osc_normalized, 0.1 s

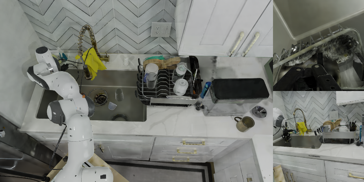R 326 708 -43, -11 12 -99, -98 -20 8, 45. Camera 54 -250 1178, 41 30 -86, 60 -80 0

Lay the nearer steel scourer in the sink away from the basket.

[-0.001, 0.002, -0.018, 0.000, 0.000, 0.000, -0.04]
